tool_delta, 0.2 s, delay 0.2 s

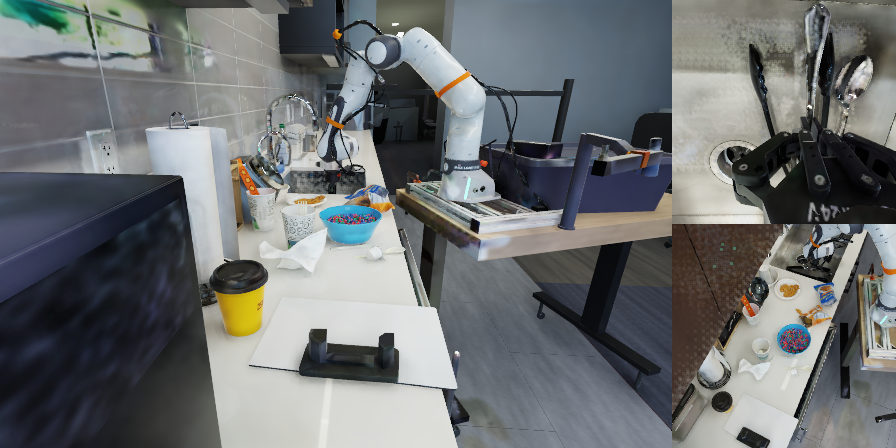R -12 477 1564, 1 100 -1, -5 -1 -100, 9. Camera 380, 0 34 94, 100 -1 0

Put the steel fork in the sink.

R494489540501499500491
